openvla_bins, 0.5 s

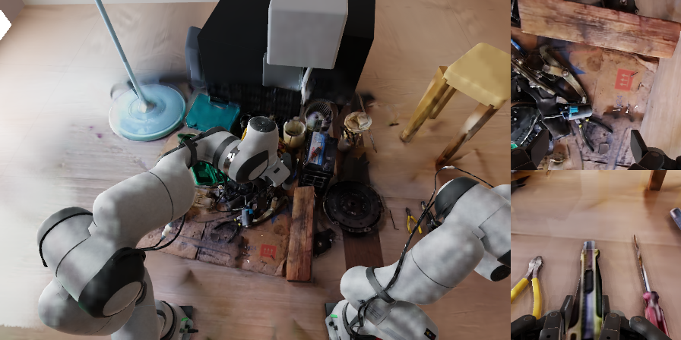R 751 227 1244, -1 -27 96, 100 -2 1, 36. L 21 93 1025, 1 60 80, 1 80 -60, 89. Camera 1187, -1 -54 -84

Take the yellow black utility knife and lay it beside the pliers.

128 128 128 128 128 128 0 129 127 129 128 127 128 255
